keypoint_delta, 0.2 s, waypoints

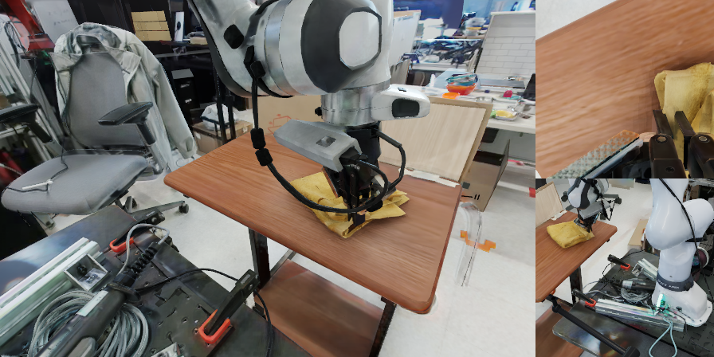R 127 301 338, 8 99 -10, -48 13 87, 9. Camera 332, -4 54 84, 100 7 0

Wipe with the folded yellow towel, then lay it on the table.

R465497523485501505497499491
